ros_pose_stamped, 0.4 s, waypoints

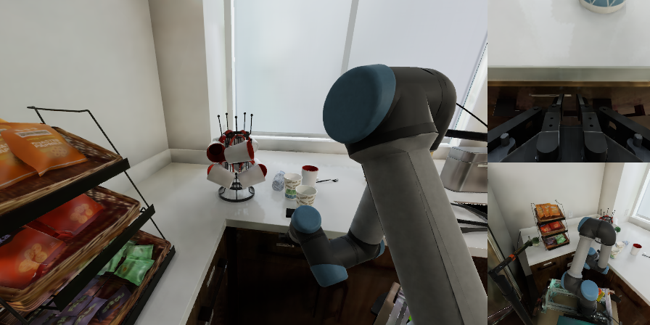R 466 -172 -56, 31 -48 -82, -85 -53 0, 18. Camera 203 411 504, 64 -69 -34, -74 -68 0
pose: {position: {x: 0.4662, y: -0.1718, z: -0.0562}, orientation: {x: 0.835, y: -0.461, z: 0.264, w: 0.144}}
gripper: {position: 0.0182}

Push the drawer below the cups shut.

pose: {position: {x: 0.4690, y: -0.1755, z: -0.0524}, orientation: {x: 0.835, y: -0.461, z: 0.264, w: 0.145}}
